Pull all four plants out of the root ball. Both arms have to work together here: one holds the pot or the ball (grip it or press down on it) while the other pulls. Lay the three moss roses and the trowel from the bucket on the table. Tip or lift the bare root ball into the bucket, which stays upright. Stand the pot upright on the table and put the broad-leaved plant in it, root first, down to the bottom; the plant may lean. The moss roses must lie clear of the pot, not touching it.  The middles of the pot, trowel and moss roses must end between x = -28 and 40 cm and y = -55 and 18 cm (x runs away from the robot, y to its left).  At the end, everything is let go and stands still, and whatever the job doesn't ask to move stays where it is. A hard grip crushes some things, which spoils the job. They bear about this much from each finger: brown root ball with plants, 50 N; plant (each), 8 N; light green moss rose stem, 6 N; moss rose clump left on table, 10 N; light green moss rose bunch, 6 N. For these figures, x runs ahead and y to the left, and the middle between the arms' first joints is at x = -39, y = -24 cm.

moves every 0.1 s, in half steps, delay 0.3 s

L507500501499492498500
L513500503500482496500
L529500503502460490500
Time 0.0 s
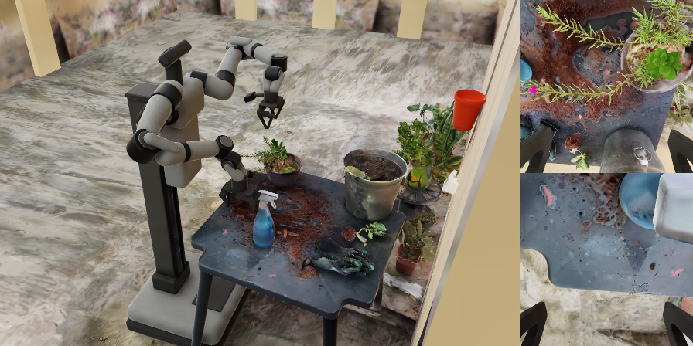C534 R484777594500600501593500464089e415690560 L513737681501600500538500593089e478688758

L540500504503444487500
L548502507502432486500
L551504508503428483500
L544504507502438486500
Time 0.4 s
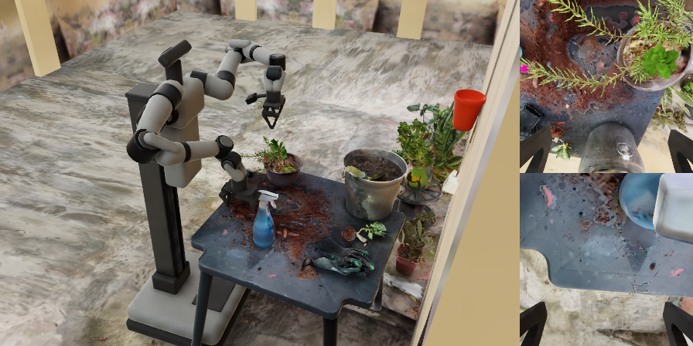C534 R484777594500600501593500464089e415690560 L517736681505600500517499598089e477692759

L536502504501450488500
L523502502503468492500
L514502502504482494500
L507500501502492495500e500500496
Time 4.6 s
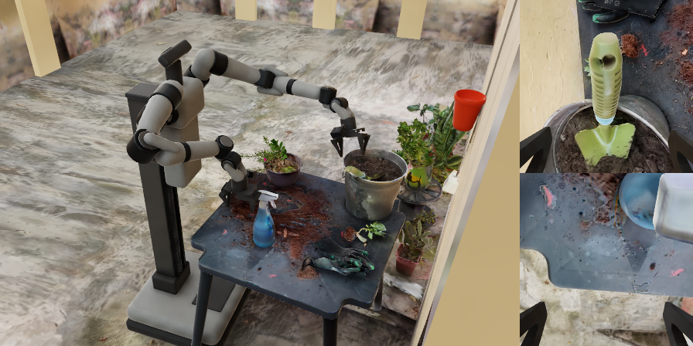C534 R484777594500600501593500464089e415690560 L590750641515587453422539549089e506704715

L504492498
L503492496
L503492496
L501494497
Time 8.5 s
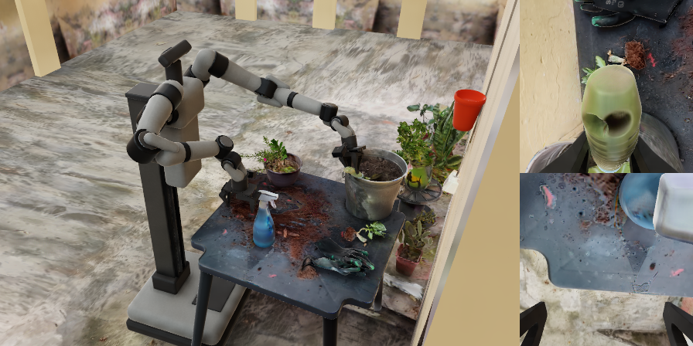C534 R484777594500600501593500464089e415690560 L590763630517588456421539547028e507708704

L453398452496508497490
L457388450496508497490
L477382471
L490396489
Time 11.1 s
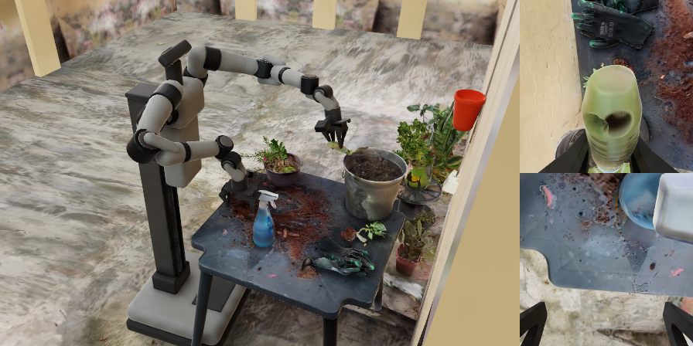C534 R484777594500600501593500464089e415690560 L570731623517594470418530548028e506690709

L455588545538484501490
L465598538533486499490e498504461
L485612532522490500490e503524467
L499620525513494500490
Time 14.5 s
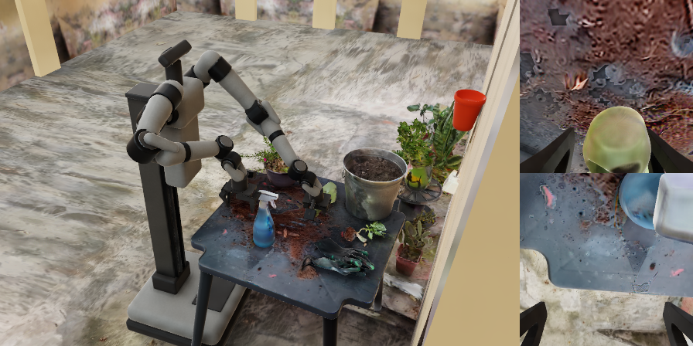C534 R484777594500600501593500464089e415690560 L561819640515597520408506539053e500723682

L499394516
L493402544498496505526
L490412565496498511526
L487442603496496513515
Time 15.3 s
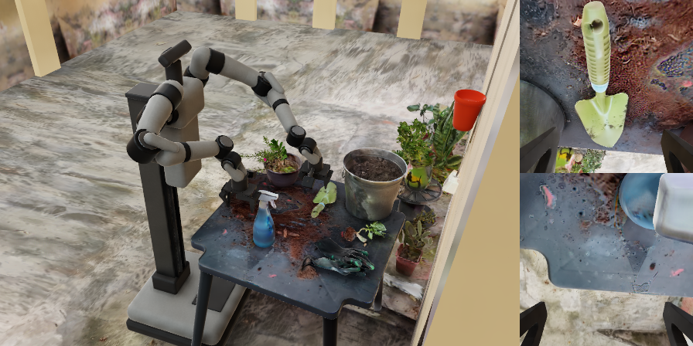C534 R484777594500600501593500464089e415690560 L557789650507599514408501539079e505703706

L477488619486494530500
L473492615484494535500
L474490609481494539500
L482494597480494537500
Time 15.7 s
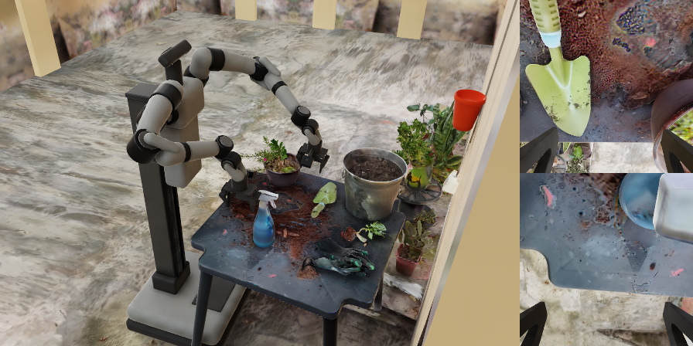C534 R484777594500600501593500464089e415690560 L554786674491599505408490538079e500697727

L481498583482494536500
L468524552487496531500
L462544531489496523500
L461556511493498517500
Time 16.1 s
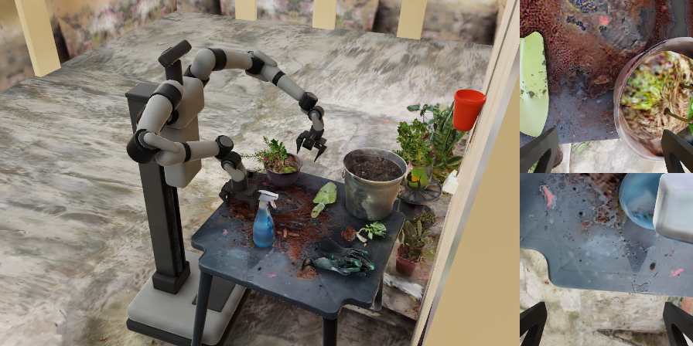C534 R484777594500600501593500464089e415690560 L551784694467594491412473539079e495696737

L463556503495498512500
L476540497498500505500
L485524492
L493510495
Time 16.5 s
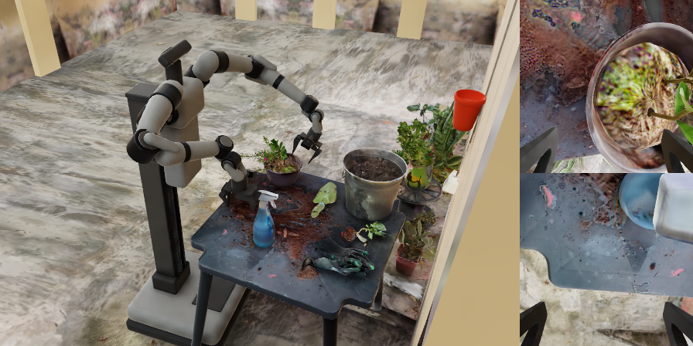C534 R484777594500600501593500464089e415690560 L545792700455588484415464539079e495701739

L496504497
L496502497
L496502500
L496502502
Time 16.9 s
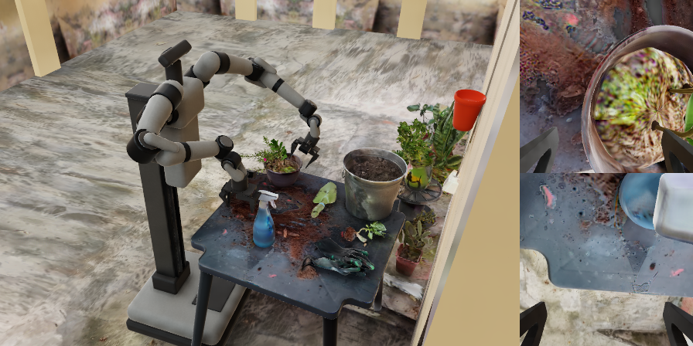C534 R484777594500600501593500464089e415690560 L543796699454587483416463539079e495703738

L496502502
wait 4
R488498504500500500460 L497512499
R479494506500500500460 L496524497
R457488522502500499460 L491536496
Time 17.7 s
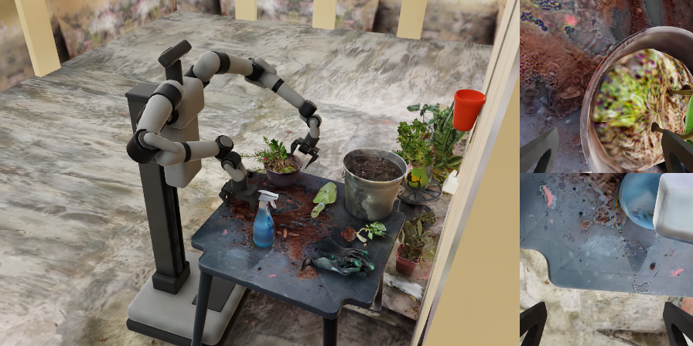C534 R484777594500600501593500464089e415689560 L543796698454587483416463540079e495703738

R443484529501500497467 L492540493
R459482556504498494483e492466511 L492536493
R490480572504498489495e524472512 L493532495
R530476595506494481500 L496524496
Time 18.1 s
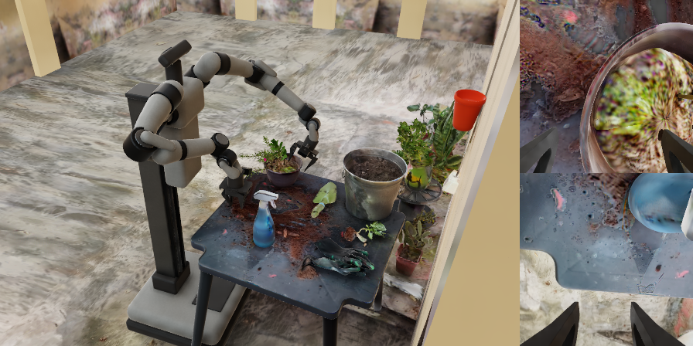C534 R478775598501600502594500465033e413688561 L541801698454587483416463539079e495706738

R547478611509492478500 L498518496
R544486623511492481500 L499514498
R540490632513490482500 L497512499
R541498634515488481500 L496514502
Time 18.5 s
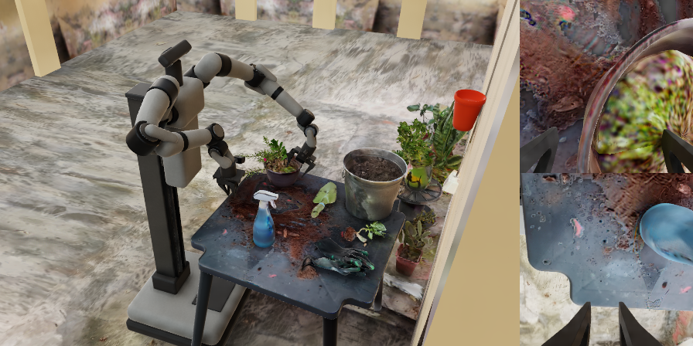C534 R477772612509599505594493465021e418686563 L539807698453587483416462539079e495709736

R536504634514490484500e599604542 L496514502
R539508630514492484500e594600558 L498512501
R544512623513492482500 L498510501
R542518620513492482500 L498510501
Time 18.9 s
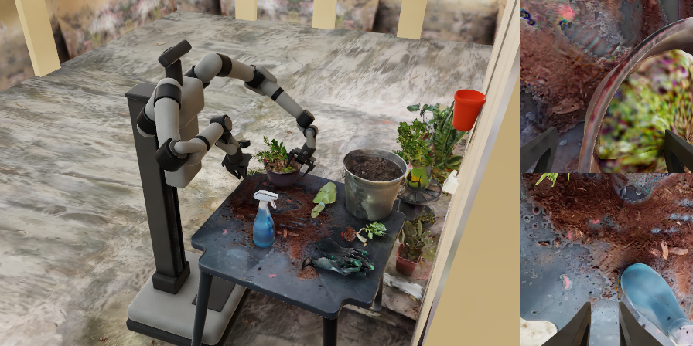C534 R486770636522597513594482469021e437702566 L539808698453587483416463539079e495710736

R542522618512492485500 L498510501
R544528614512492483500 L498510501
R544532614513492482500 L498510501e504500491
R540536596511494486500 L498510501e504498491
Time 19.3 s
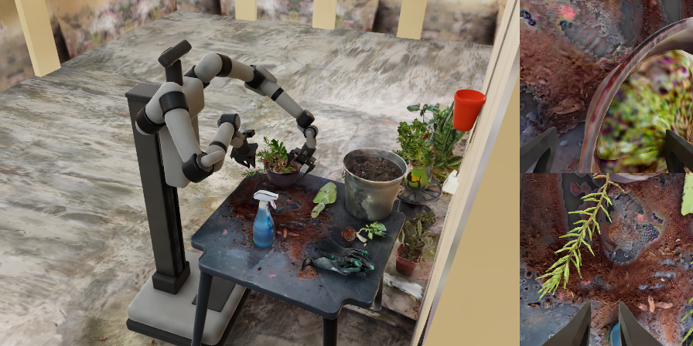C534 R495774660533592522592473472021e452720578 L540808698453587483416463539080e495710736

R538538579508496489500 L498508501
R534540559504498491500e509540549 L498508501
R526540547504498494500e501540542 L498508501
R512534532 L498508501
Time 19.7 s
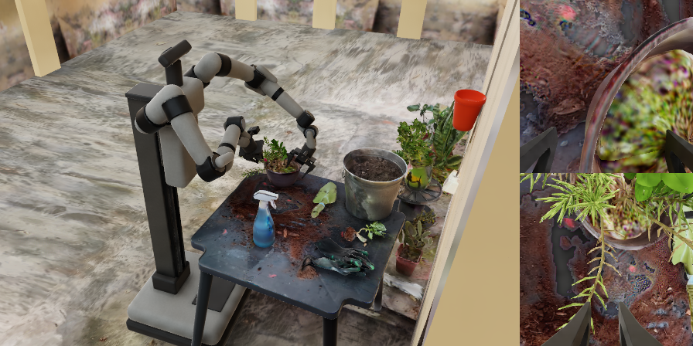C534 R504781679542586529590465474021e460729592 L540808698454587483416463540080e496709735

R505524520 L498508501
R505510511 L498510501
R499504507 L498510501
R498502505 L498508501
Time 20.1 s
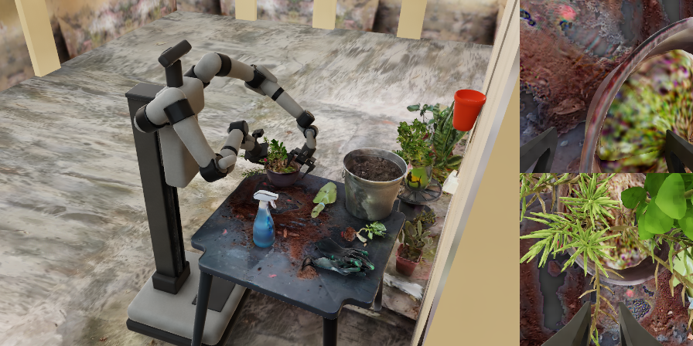C534 R509788686545584531589462474021e461734598 L540808698454587483416463540080e496709735

R498502505 L498508501
R497502504 L496508502
R497502504 L496508502
R497502504 L498508501
L496508502
L496508502
L498508501
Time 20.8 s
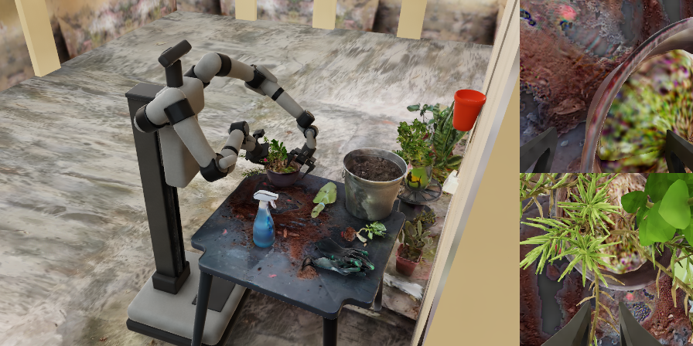C534 R509789687545584531589462474021e462735599 L540809698454587483416463540080e496709735

L496508502
L496508502
L498508501
R502504508 L498508501
R502510517499500503500 L496508502
R505514529 L496508502
R508514534 L498508501
R513516534e501520533 L496508502
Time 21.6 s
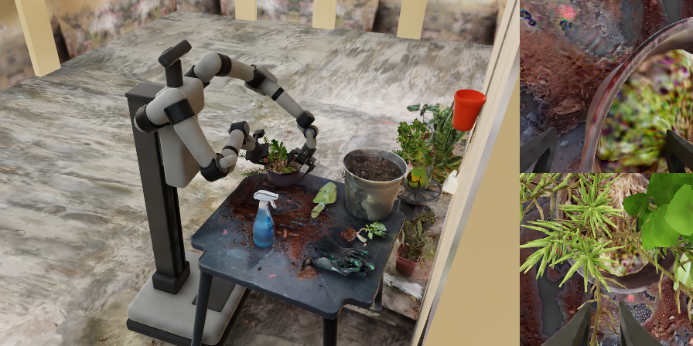C534 R509790688544584531589463474021e462735601 L540809698454587483416463540080e496709735

R514516533e500520531 L496508502
R512518523 L498508501
R513518516 L496508502
R509516509 L496508502
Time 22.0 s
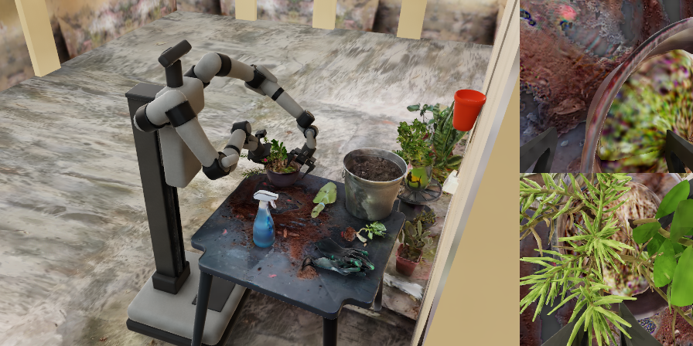C534 R512793694544584531589463475021e463738607 L540809698454587483416463540080e496709735

R506516508 L496508502
R504508504501500502484 L496508502
R501502502501500502484 L498508501
R500498500502500499494 L498508501
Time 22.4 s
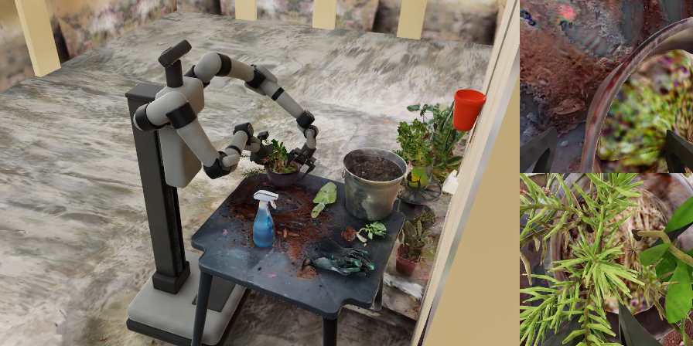C534 R514797697544585531589463474021e463739610 L540809698454587483416463540080e496709735

L496510502
L496508502
R503496501 L496508502
R503496501502500499507 L496510502
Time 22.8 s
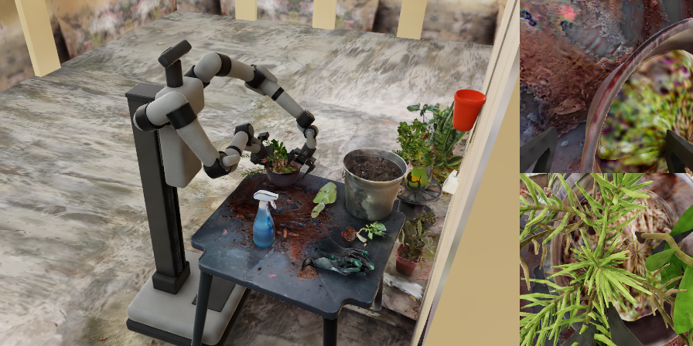C534 R514798698543585531590464475005e463739611 L540808698454587483416463540080e496709735

L496510502
L496508502
L496508502
L496508502
L496508502
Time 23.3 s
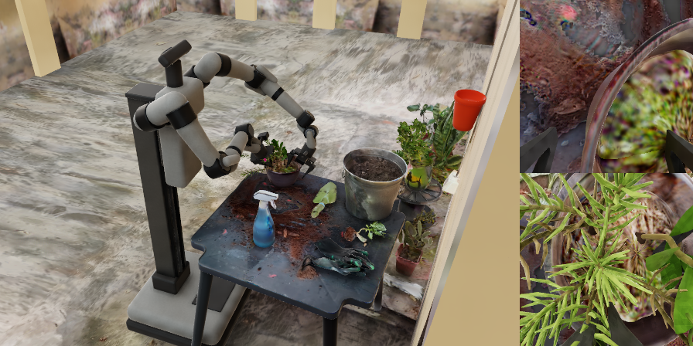C534 R514798698543585532590464475005e463740611 L540808698454587483416463539080e496709735

L496508502
L496508502
L496508502
L496508502
L496508502
L496508502
L496508502
R499494498 L495512503
R498490496 L495514503
R498484496 L493516504
R497482495 L492520506
R497480495 L492520506
R496480493 L493518508
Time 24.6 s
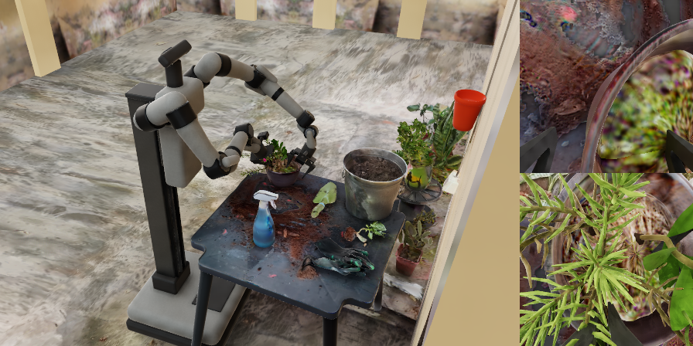C534 R514797698543584532590464474005e463739610 L540808697454587483416463540081e496709735

R498484492 L492518506
R502484490 L494518505
R500476487 L494518505
R497470481 L494516505
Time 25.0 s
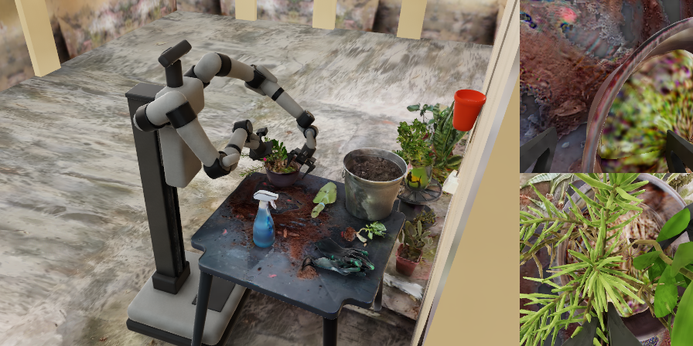C534 R512792698543584534590464475004e464739609 L540809697454587482416463540081e496709735

R489462479 L492516506
R484460477 L494516505
R486470480 L494516505
R489484483 L494516505
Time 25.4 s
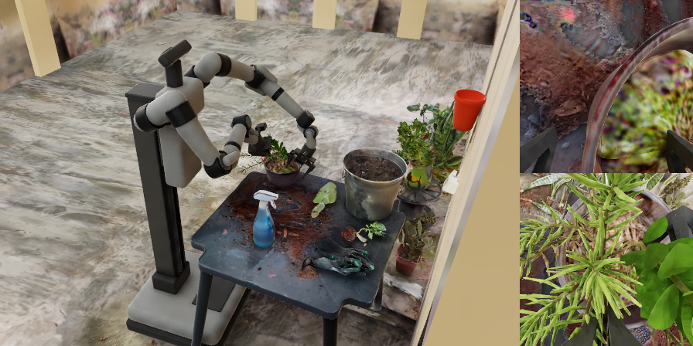C534 R511785698543583534590464475004e464737608 L540809697454587482416463540081e496710735

R496500484 L494516505
R501506488 L494516505
R504508489 L494516505
R504508491 L492518506
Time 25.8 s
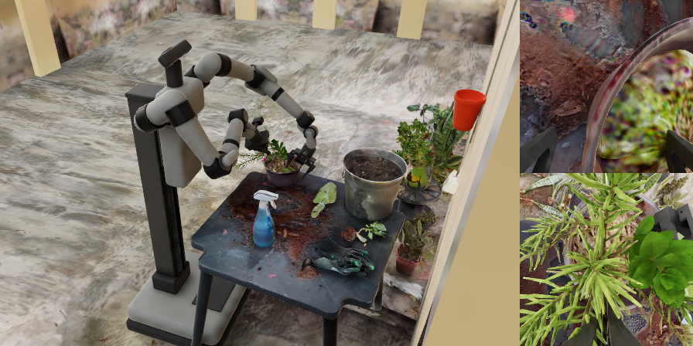C534 R508778696543583534590464475004e464737606 L540809697454587482416463540081e496710735

R503508492 L492518506
R503508492 L494516505
R502506495 L492518506
R502506495 L494518505
R501502497 L494516505
L492518506
L494516505
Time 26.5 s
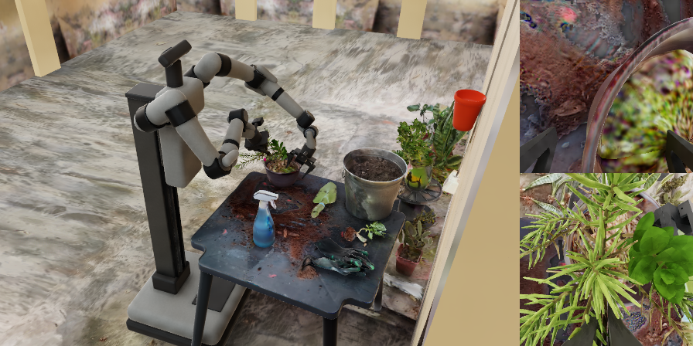C534 R508779695543584533590464475004e464736606 L540809697454587482416463540081e496710735

L494516505
L492516506
R495502489501498502500 L494516505
R490504480 L494516505
R475508454508494507500 L494516505
R459508440514490511500 L494516505
R451518404513490513500 L494516505
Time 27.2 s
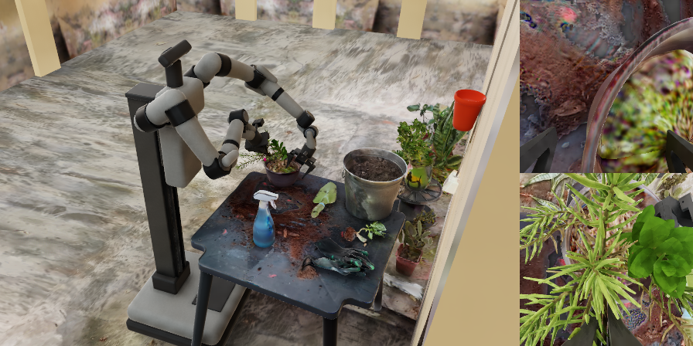C534 R508780693543584532590464475004e463735603 L540809697454587482416463540081e496710735

R445522391514488515500 L494516505
R439522383513488516500 L492516506
R441522382513488516500 L494516505
R441520384514488515500 L494516505
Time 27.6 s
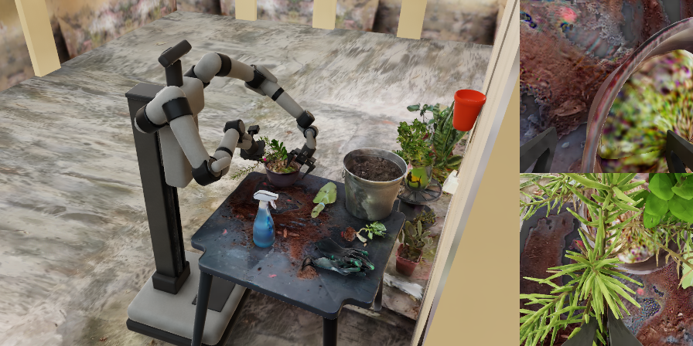C534 R501781680535583544594473477004e454729586 L540809697454587482416463540081e496710735

R440520385514488515500 L492516506
R436520387514488515500 L492516506
R438520386514488515500 L494518505
R439534383513490516500 L494516505
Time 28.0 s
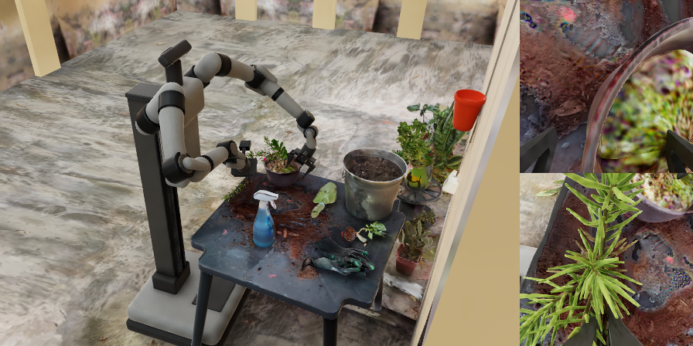C534 R490785658521580556598486484004e435712566 L540809697454587482416463540081e496710735

R441542387513490516500 L494516505
R451562411511490512500 L492516506
R451582430509492513500 L494516505
R461594463507494510500 L494516505
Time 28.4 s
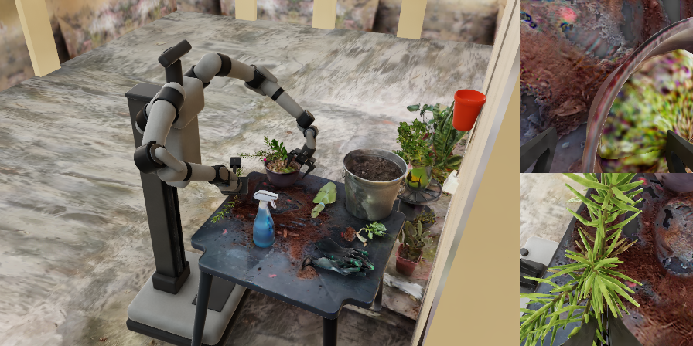C534 R479790636508574566600497492004e419700561 L540809697454587482416463540081e496710735

R474598488507494505500 L494516505
R487580513508494503500 L494516505
R491566518505496502500 L494516505
R495540516 L492516506
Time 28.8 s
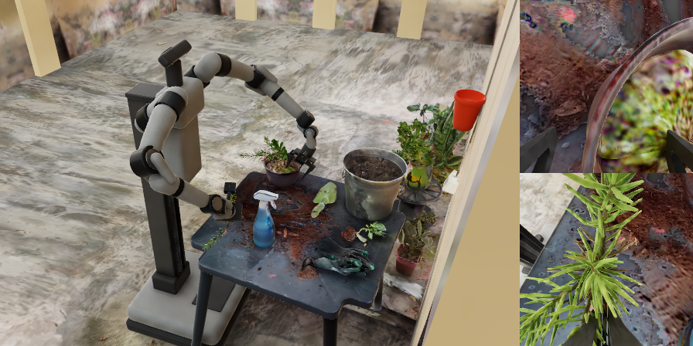C534 R472806620501573569600504494004e416704560 L540809697454587482416463540081e496710735

R496528513 L494516505
R496512513503498501527 L494516505
R497506513502498499527 L494516505
R497500513502498499517 L492516506
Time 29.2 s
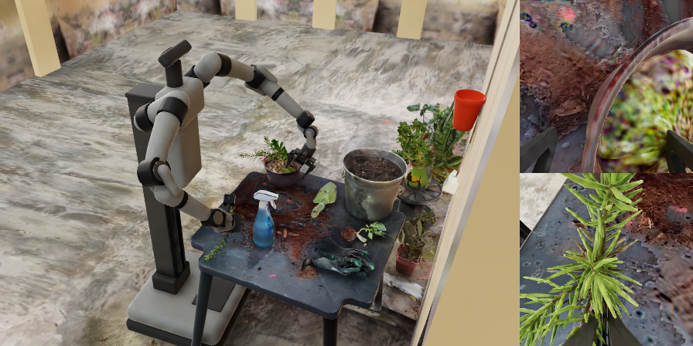C534 R471818620500571570600505496004e419714562 L540809697454587482416463540081e496710735

R496500511 L494516505
R496500511 L494516505
R496500511 L492516506
R496502511 L494516505
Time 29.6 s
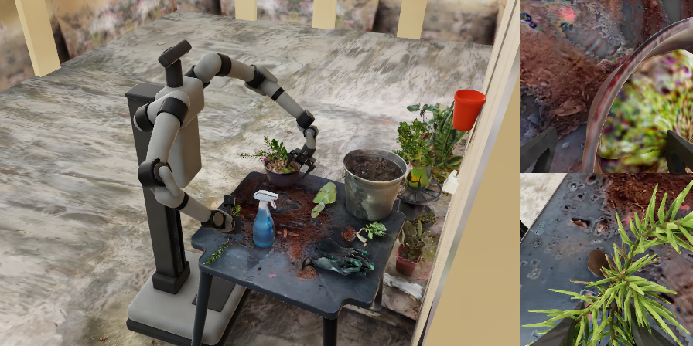C534 R471819620500571570600505495031e420715562 L540809697454587482416463540081e496710735

R496502506 L494516505
R497500504 L492516506
L494516505
L492518506
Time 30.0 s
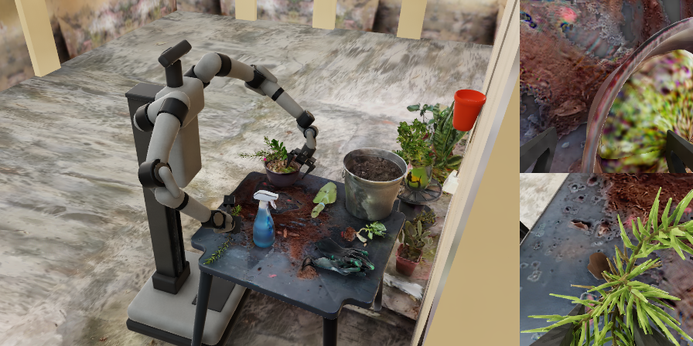C534 R470819621500571570600505496031e420716562 L540809697454587482416463540081e496710735

L492516506
L494516505
L494516505
L494516505
L494516505
L494516505
L492516506
L492518506
L494516505
R500492491 L494516505
R501484484 L492518506
R501462470 L494516505
R503442456 L494516505
R508426467498498496500 L492516506
R507422492498494492500 L494516505
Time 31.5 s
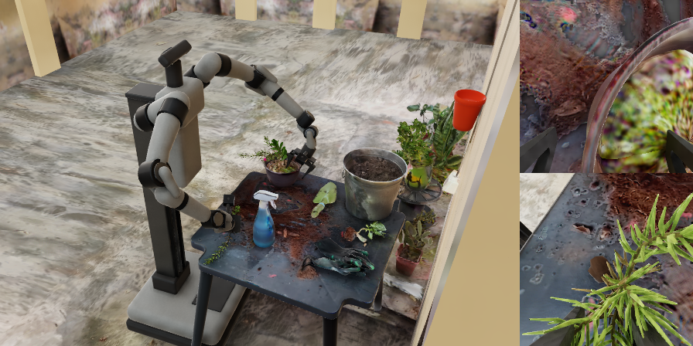C534 R470817621499570571600504497031e419714562 L540809697454587482416463540081e496710735

R515428535497482481492 L494516505
R523440555495476471492 L494516505
R531450574495472462495 L494516505
R530456581495470462500 L494516505
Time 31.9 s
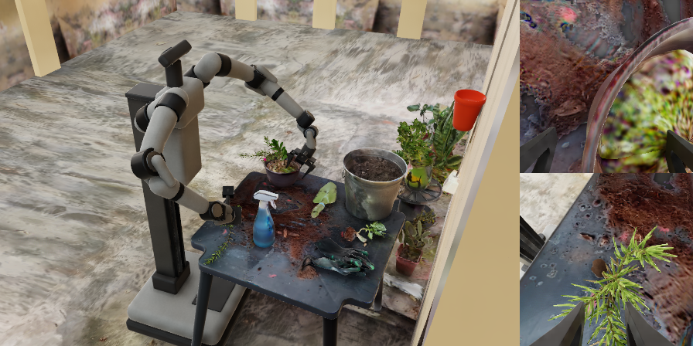C534 R471804619499570571600500501029e416705560 L540809697454587482416463540081e496710735

R533458588496468462500 L492516506
R534458590496468462500 L492518506
R534462590495470460500 L494516505
R533464591495468460500 L494516505
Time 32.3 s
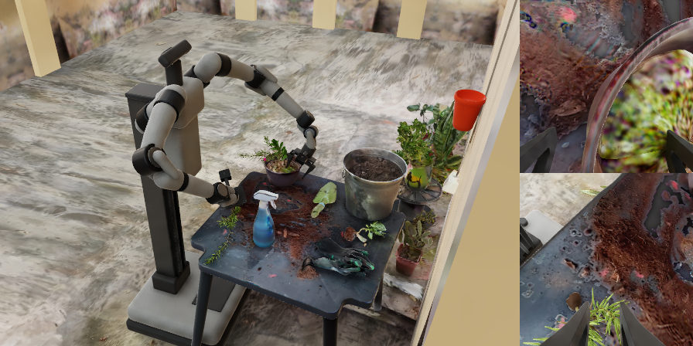C534 R476794632503573568595476522023e419702561 L540809697454587482416463540081e496710735

R533468593496468462500 L494516505
R533470593496468462500e547540517 L494516505
R531474596498468461500e551544521 L492516506
R528480596497468463500 L494516505
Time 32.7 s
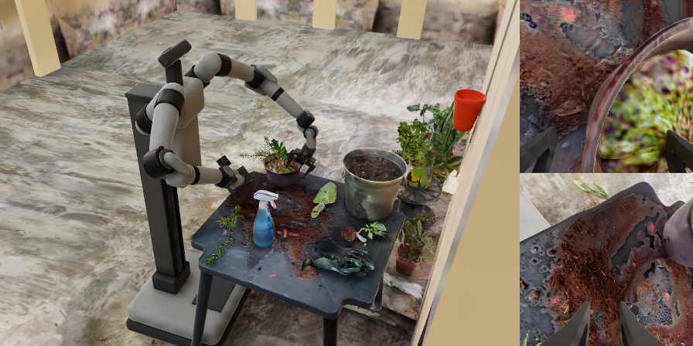C534 R482788650508574567577453543023e426706562 L540809697454587482416463540081e496710735

R527488594497468463500 L494516505
R530492590495468462500 L494516505
R529496588495470462500 L494516505
R528498591495468462500 L494516505
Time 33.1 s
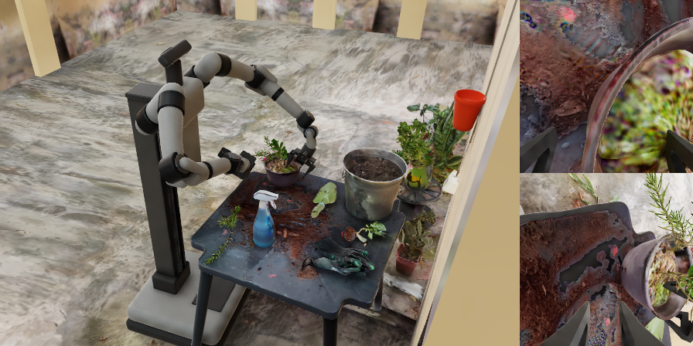C534 R488783669513573567549436559023e437713567 L540809697454587482416463540081e496710735

R527500589495468464500 L494516505
R525500590495468464500 L494516505
R522506588499474471500 L494516505
R519514582500480478500 L492518506
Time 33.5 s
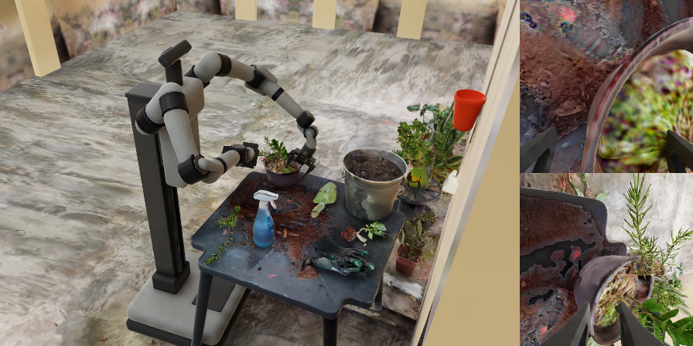C534 R495783686518572567516430570023e449720576 L540809697454587482416463540081e496710735

R515526566499486485500 L494516505
R509528558500490491500 L494516505
R506522539 L494516505
R503516528 L492516506
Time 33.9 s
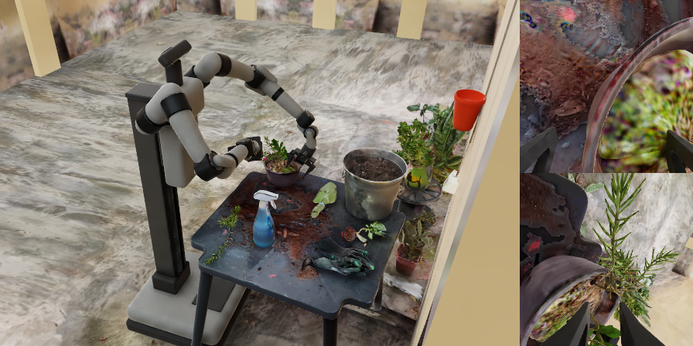C534 R500785701520570569491431572023e459725588 L540809697454587482416463540081e496710735

R502508513 L492516506
R500504504 L494516505
L494516505
L494516505
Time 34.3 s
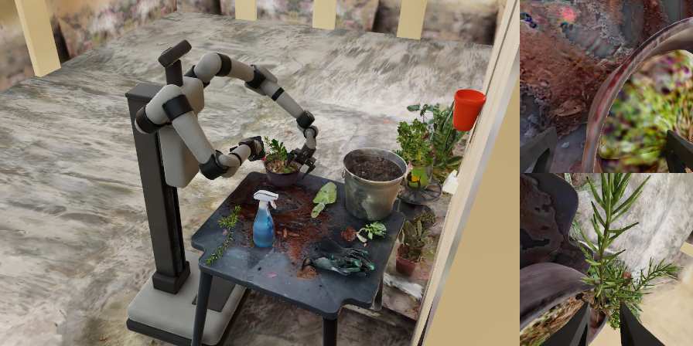C534 R501789708520569569486432572023e462729595 L540809697454587482416463540081e496710735

L494516505
L492516506
L494516505
L494516505
L492516506
L494516505
L494516505
L492516506
L492518506
R502510508 L494516505
R504518516503502501500 L494516505
R502522521 L492516506
R503522523 L494516505
R506516521 L494516505
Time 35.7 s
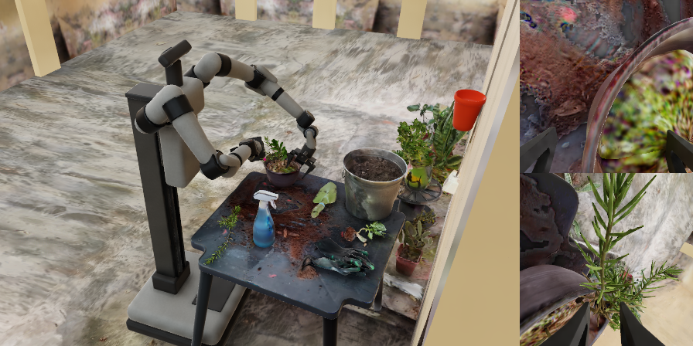C534 R502791709520569570487432572023e463730596 L540809697454587482416463540081e496710735

R504512521 L492516506
R500506513500500500486 L492518506
R501502506500500500486 L494516505
R500500500500500500493 L494516505
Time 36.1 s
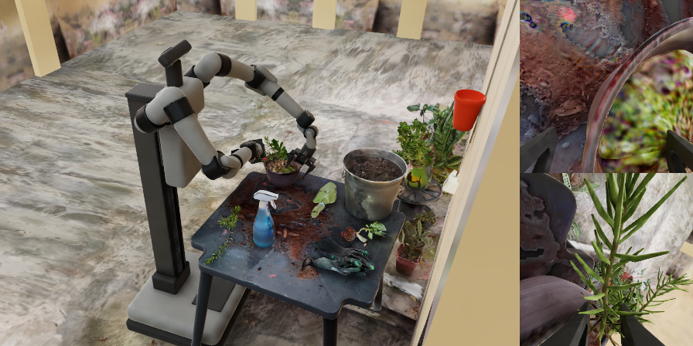C534 R502795713520569570487431571023e463733600 L540809697454587482416463540081e496710735

R501496502 L494516505
R501496502 L492516506
R502496504 L494516505
R501496502 L493516504
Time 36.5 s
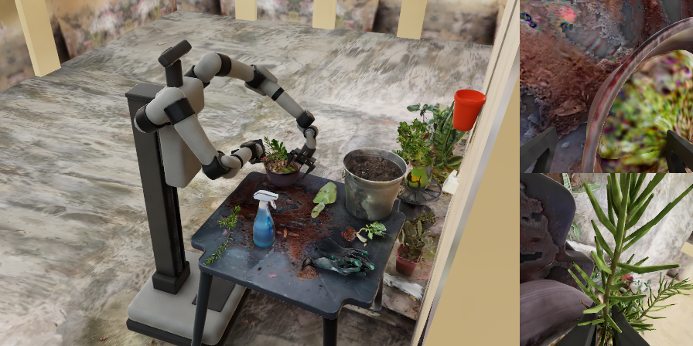C534 R502796714520569570487431572010e463734602 L540809697454587482416463540081e496710735

R499496503 L493516504
L492516506
L492516506
L493516504
L494516505
L492516506
L494516505
L493516504
L494516505
L494516505
L494516505
L494516505
R500494500 L493516504
R500488500 L494516505
R500482500 L494516505
R499476503 L494516505
R499472503 L492518506
R498468505 L492518506
R499466507 L492518506
R497466508 L489518505
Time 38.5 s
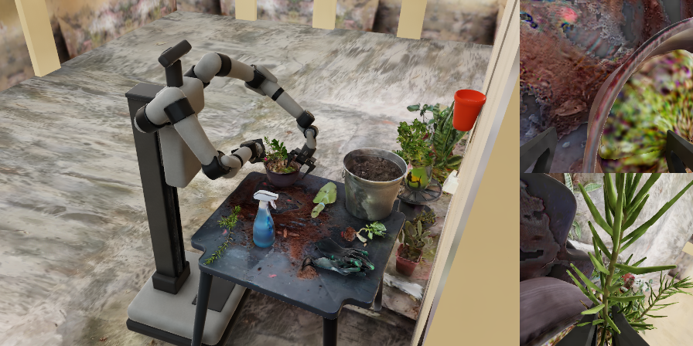C534 R503795713520570569488432572010e463733601 L540809697454587482416464540081e496710735

R493456513 L489518505
R488444517 L487518506
R482434522 L488518508
R479440517 L489518505
